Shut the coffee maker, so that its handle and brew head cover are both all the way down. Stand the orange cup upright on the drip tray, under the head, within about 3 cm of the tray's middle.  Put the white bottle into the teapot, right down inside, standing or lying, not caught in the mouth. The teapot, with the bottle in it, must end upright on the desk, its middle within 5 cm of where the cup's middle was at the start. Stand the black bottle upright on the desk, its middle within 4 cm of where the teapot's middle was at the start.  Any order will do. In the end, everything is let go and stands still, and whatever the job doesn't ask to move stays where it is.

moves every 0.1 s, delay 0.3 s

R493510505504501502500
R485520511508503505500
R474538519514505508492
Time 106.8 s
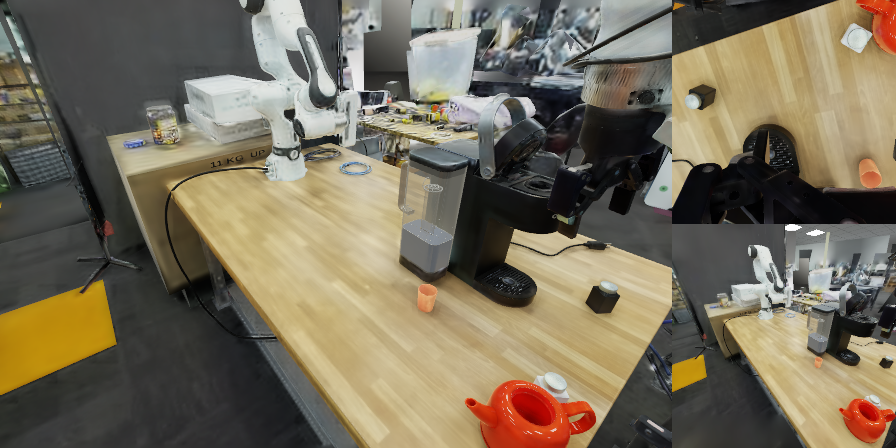C531 R589565347518598507408519465088e662455270

R468552525518507510492
R464562529522508512489
R464563530521508511495
R471551520515506510500
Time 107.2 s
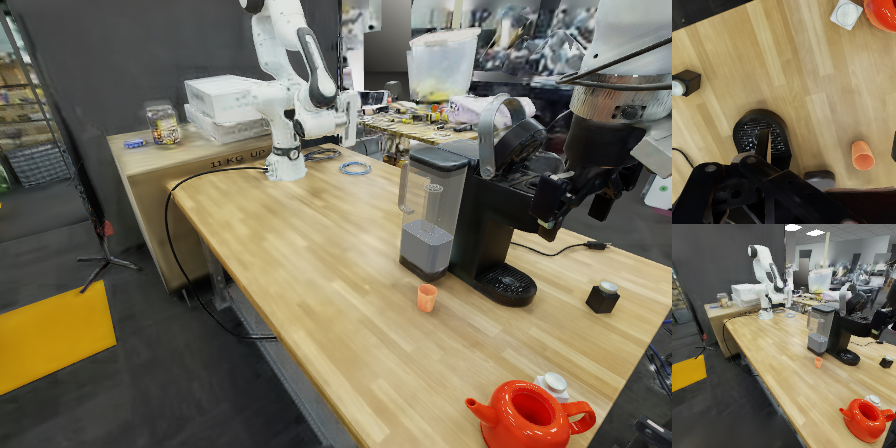C531 R583570350512598516406516468083e659455273

R473543516511505509495
R474534515509504509495
R470534518512505509500
R470531518510505509500
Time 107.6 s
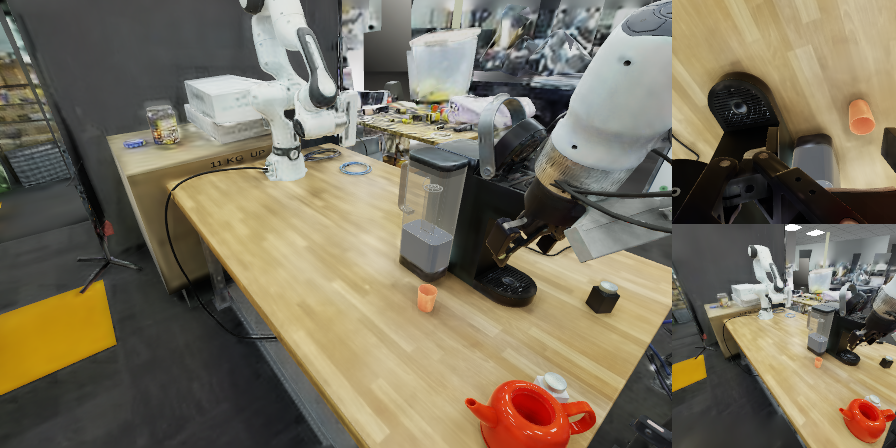C531 R574587359504593537404514477074e650456285

R464540522513505510495
R471533520511505507495
R464543525515506508500
R460550529517506509495
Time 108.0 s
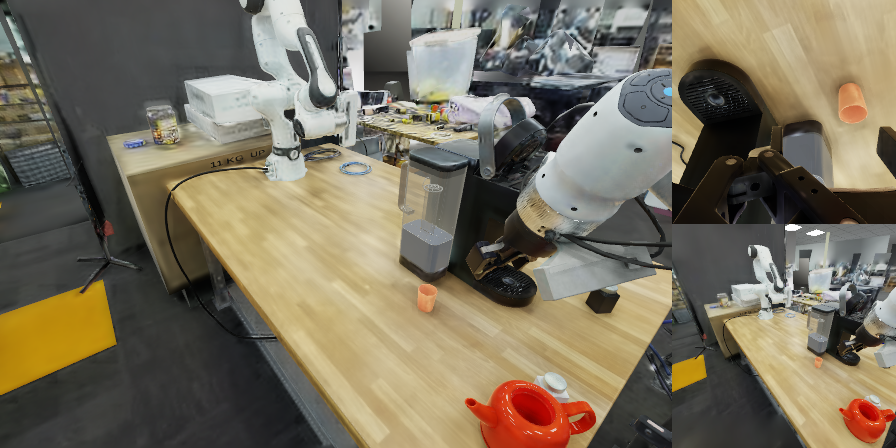C531 R567596363498588548402509480069e645458301

R456556532520506509495
R461555530516505508495
R468550528512504506500
R479533521507503504500
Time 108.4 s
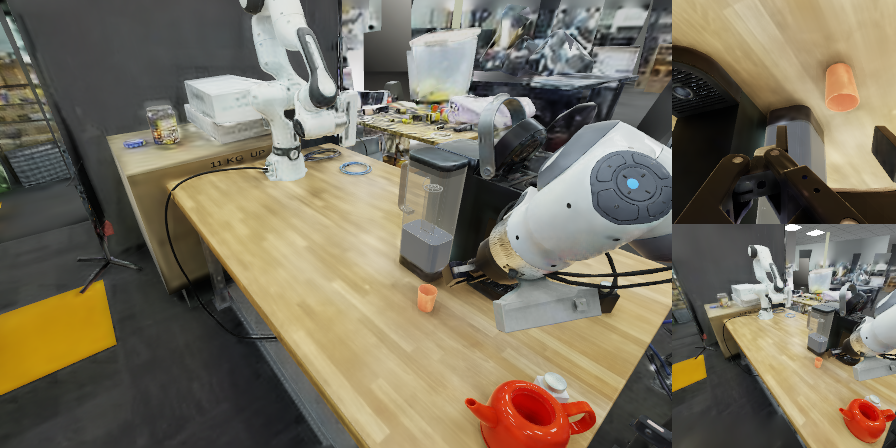C531 R559607370494578562401505485062e637467317

R488517515505502502500
R493505510503501502500
R496498506503501502500
R498496504503500501500
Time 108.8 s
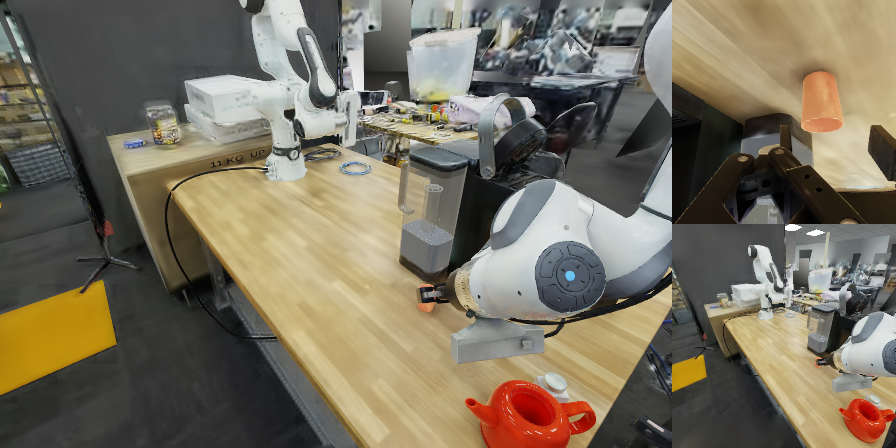C531 R551621376493571570401502488059e626479330

R500496503
R501497502
R501498502
R501498501
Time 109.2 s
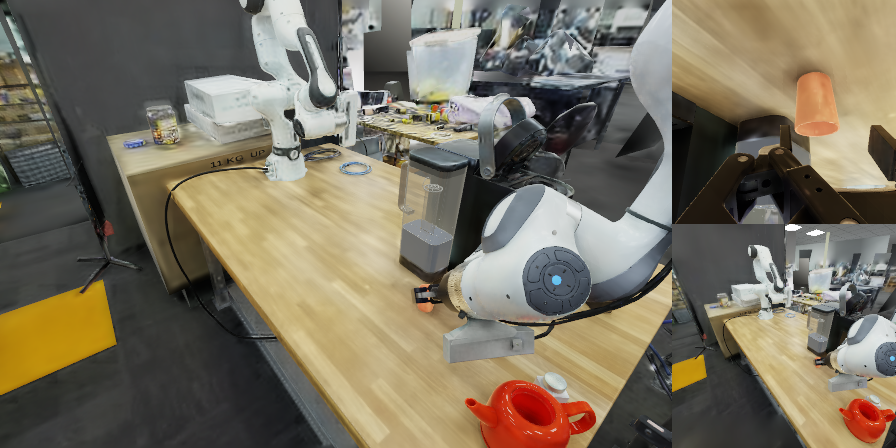C531 R549622378493570571401501489059e625481331

R501498501
R501498500
R501498500
R501498500
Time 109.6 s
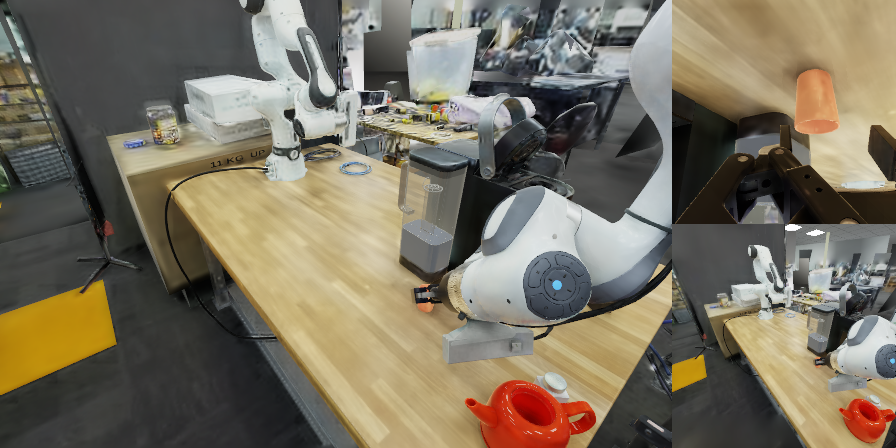C531 R549622378492569572401501489059e625481331

R501498500
hold
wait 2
R502500499
R502500499
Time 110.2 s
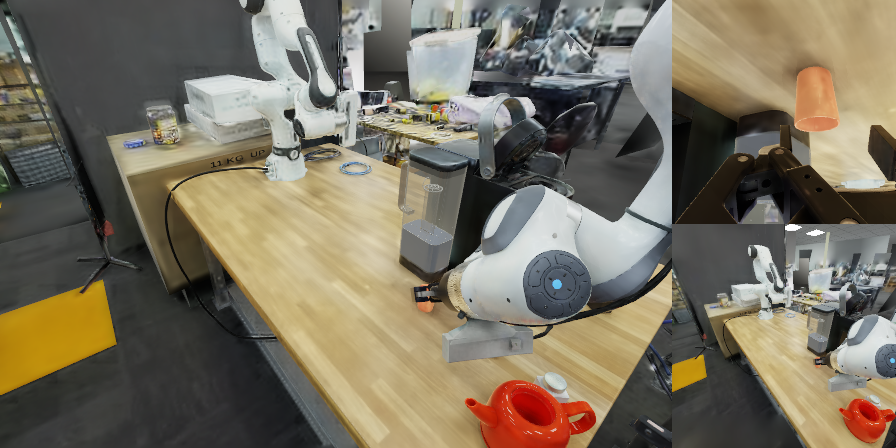C531 R549621379492568573401501489059e625481331

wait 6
R500508508
R501514517
R499521523
R496527525
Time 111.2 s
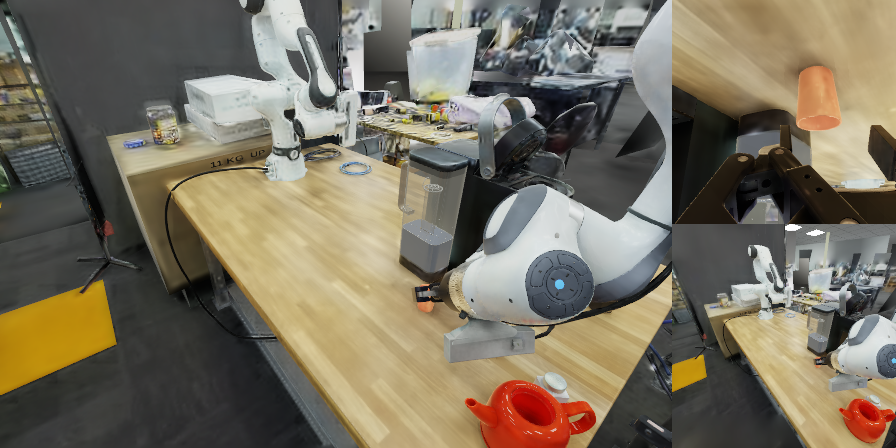C531 R550621379492568573401501489059e625481331

R492530522
R490530518497501502500
R489525512497501502500
R490519506497500502500
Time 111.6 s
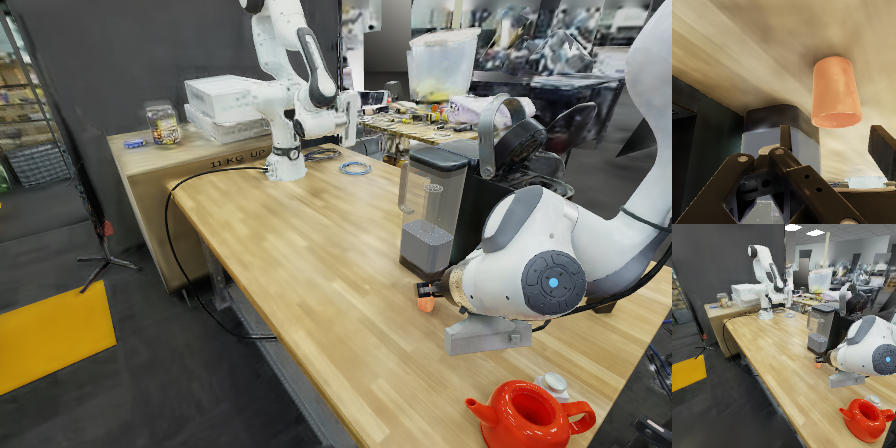C531 R552623385493567574401502489059e625483332

R493517503497500501500
R494514501497500501500
R493512501497500501500
R493511501
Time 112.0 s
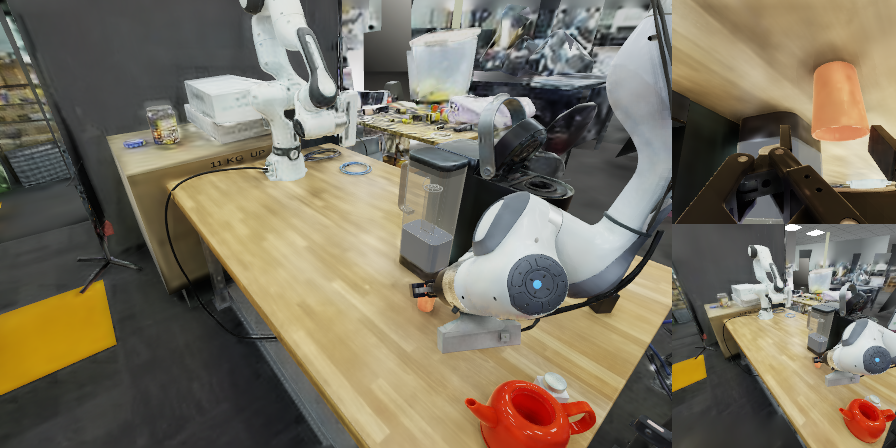C531 R551627388493567574401502489059e624486335

R494510502498500501460
R497509502498500500460
R499506502499500500460
R500503502499500500460
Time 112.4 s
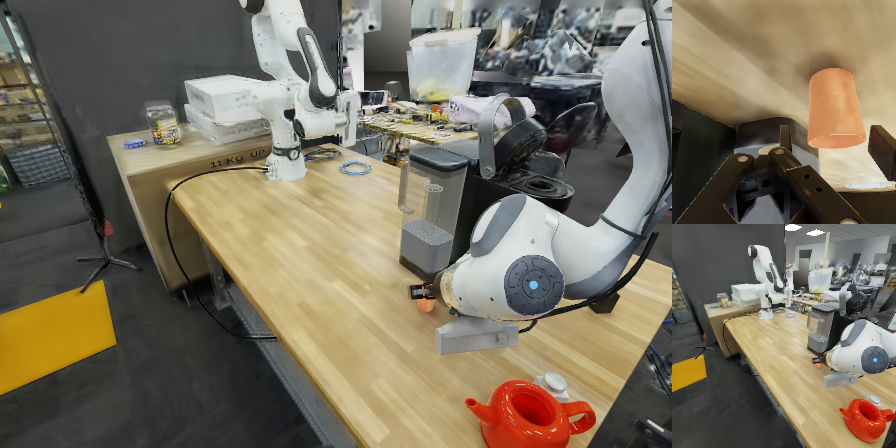C531 R550628388492567573401501489058e623488336

R501500501500500500461
R501500499500500499461
R507488498500500499461
R514476496
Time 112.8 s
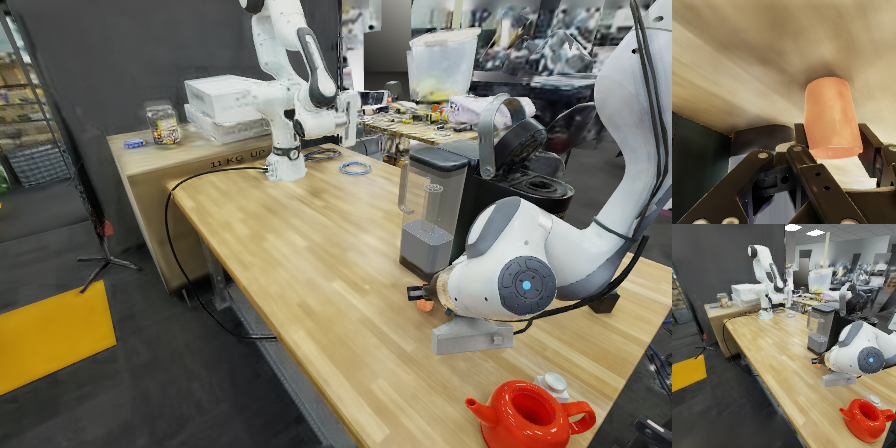C531 R549630389492568573401500489040e623489337

R537468492500503499490
R561461488500505499490
R583460483501508499490
R596462479501509499490
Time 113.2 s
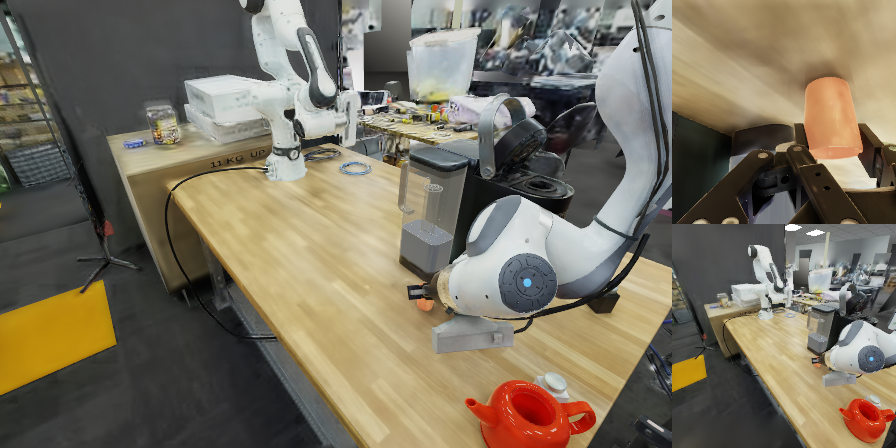C531 R550629389492569572401499489040e624488337

R600464478502510499490
R600466479502510500490
R591471492503509500490
R583475504504507501490
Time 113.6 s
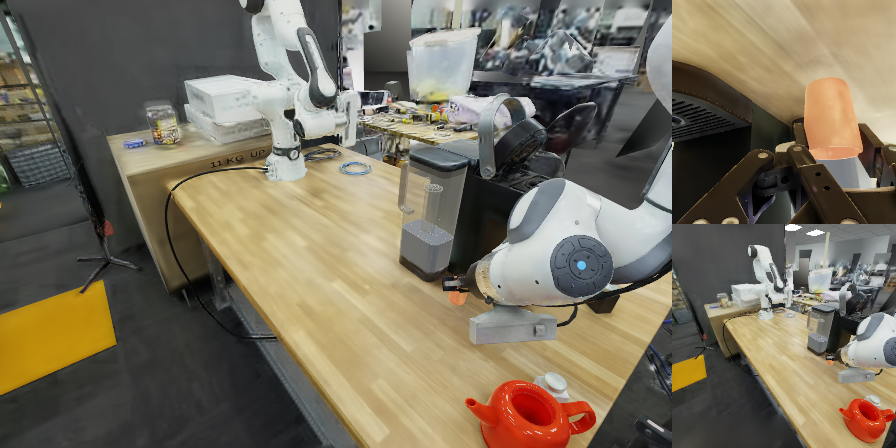C531 R569624387497570571400501495040e632478332

R560484521504505501490
R540492533503504501490
R520498538502502501490e516504515
R508502539e513510522
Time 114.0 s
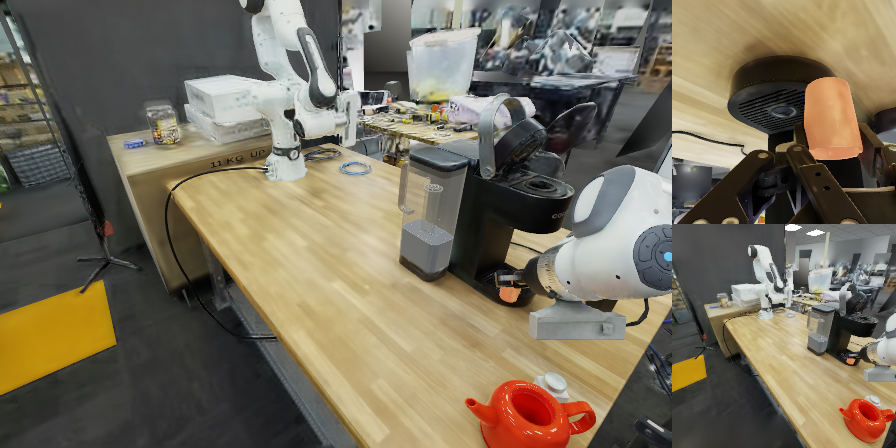C531 R594620385504570571400502503040e641469325

R501503528
R497503516
R495501507
R494498502
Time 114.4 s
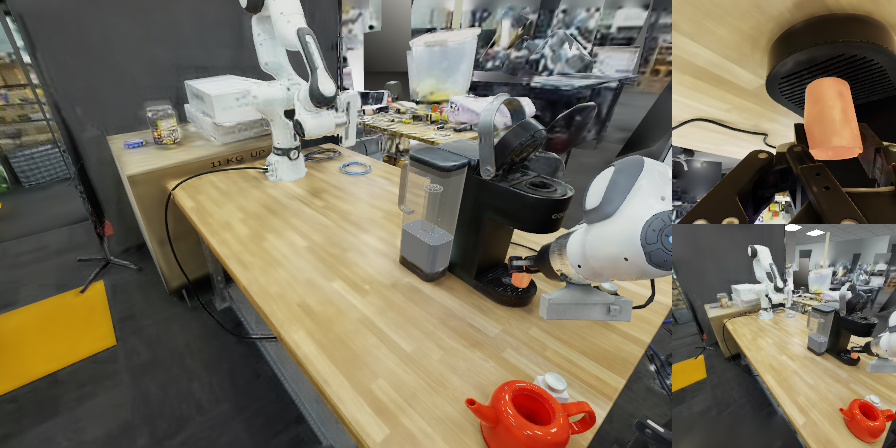C531 R603619396505569573400501506040e645469328

R495496501
R497495502
R499498503
R501502505
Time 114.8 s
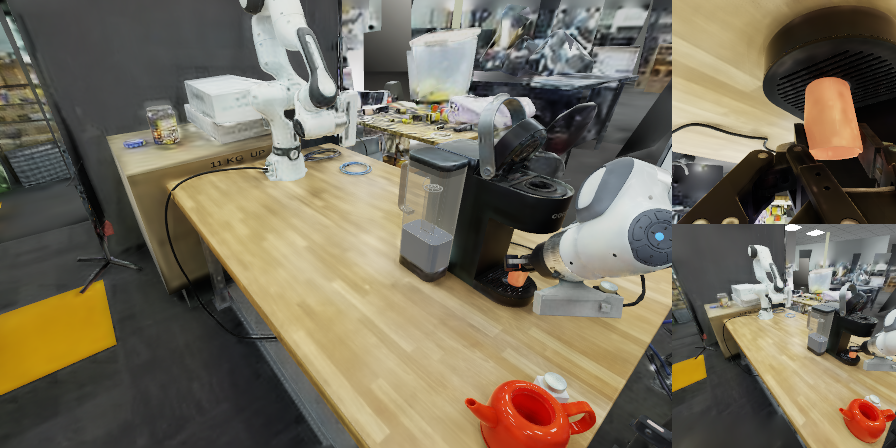C531 R603621398505569572400500507040e646471331

R502505505
R501508505
R501507504
R501505503e504506509
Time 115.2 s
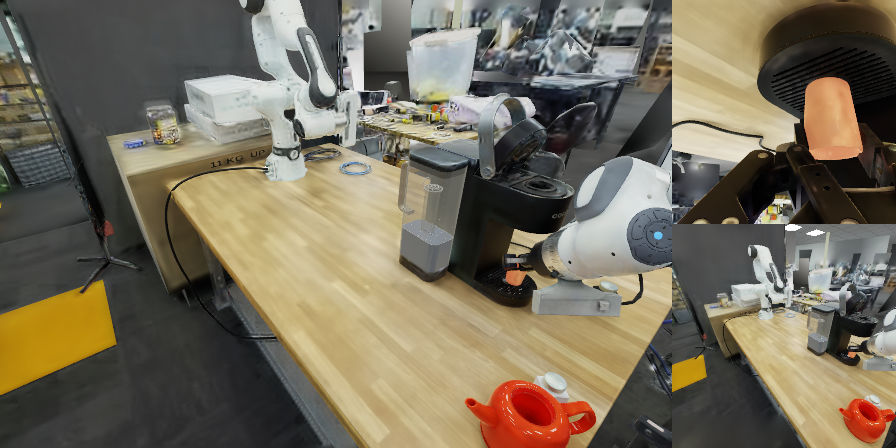C531 R602621399504569572400500505040e646471331

R502502503502501499517e505504507
R503500503502501499517
R503500502502501499517
R502500502502500499511
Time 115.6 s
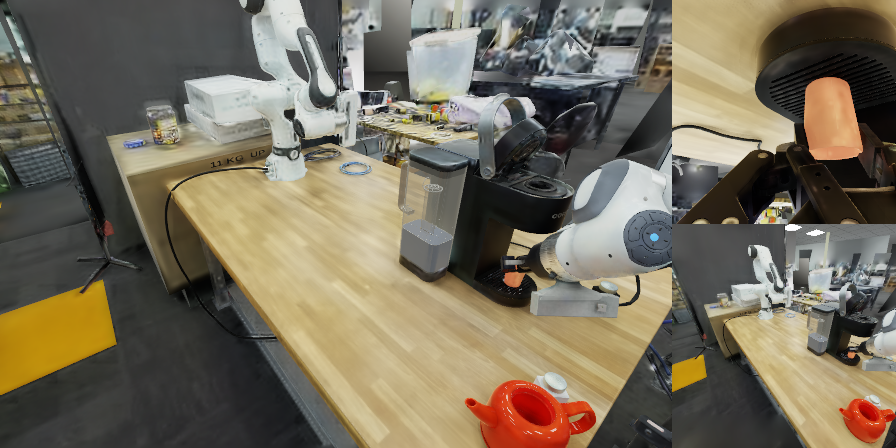C531 R601622399504569572400500505040e647472333

hold
hold
hold
hold
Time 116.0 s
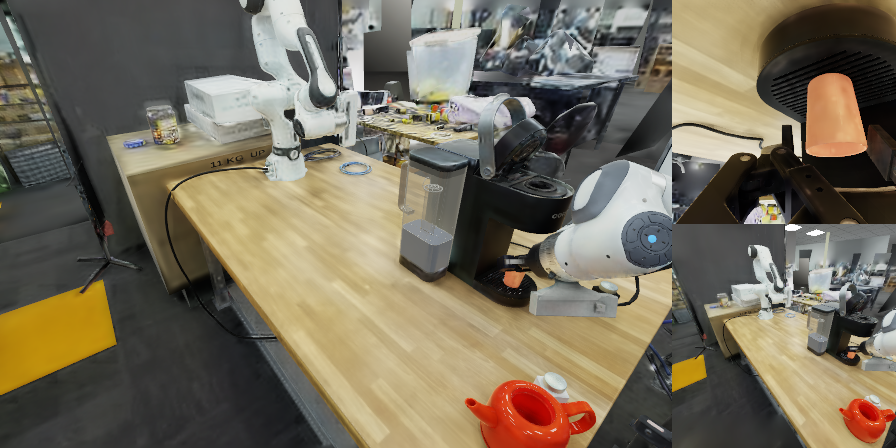C531 R602622400504569573400500506057e648473334

hold
hold
hold
hold
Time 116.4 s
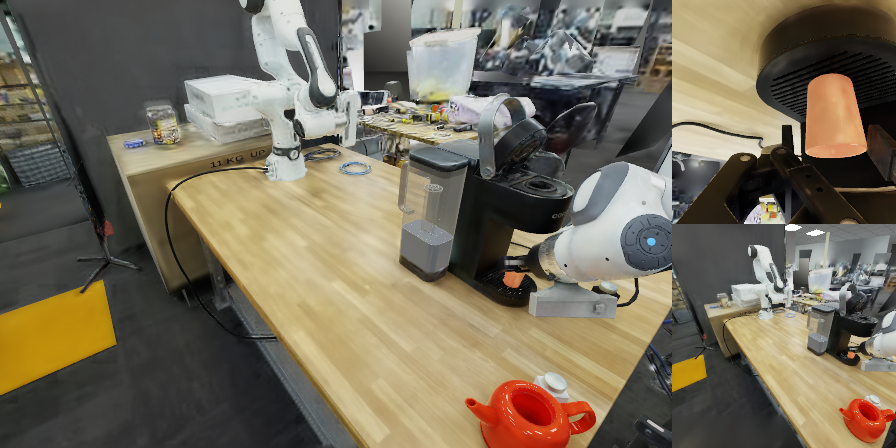C531 R602622400505568573400501506057e648473334

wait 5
R500493486
R499487473
R499470460
R500452452
R501428452501503501500
R503411454
R504398462500499501500
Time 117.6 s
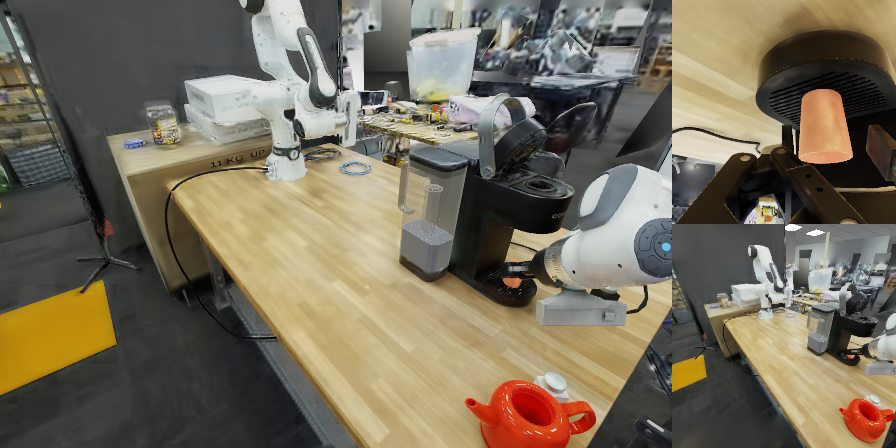C531 R600621392504569572400501504057e648470329

R504390469500496501500
R503385481497492501490
R501380492496489502490
R497377500492485503484e580508393
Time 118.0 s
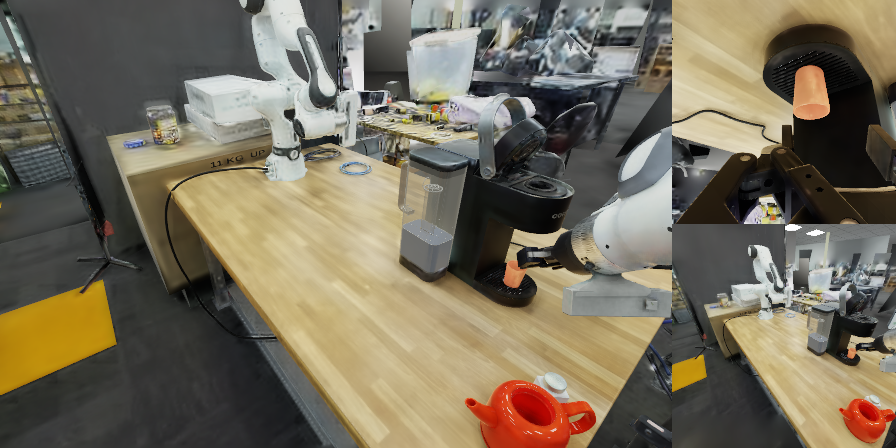C531 R599603379505573568400502505057e649459304

R493376501487481504492e602513428
R487374506481477504484e609514463
R483370511476474504492e605512491
R479373523471471502482e584506521
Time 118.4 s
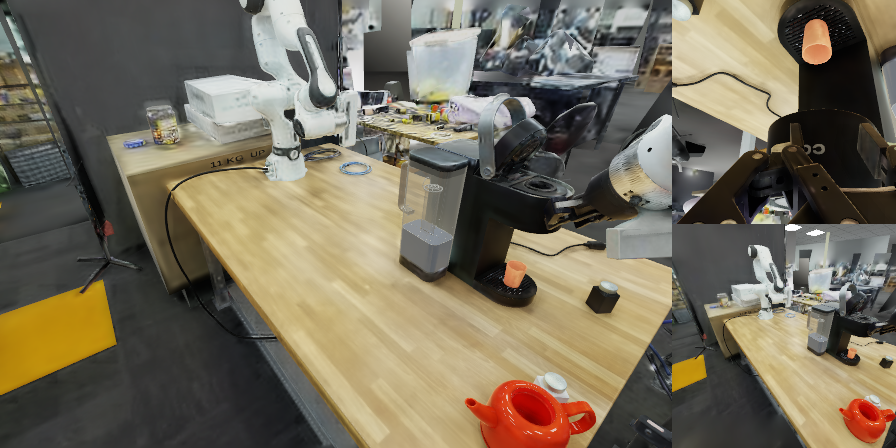C531 R602578378505575566400506501041e657456273

R473376534467469501487e555500546
R465391552466468499483e516492571
R458407569467468498489e475487589
R452433588471471497487e435487601
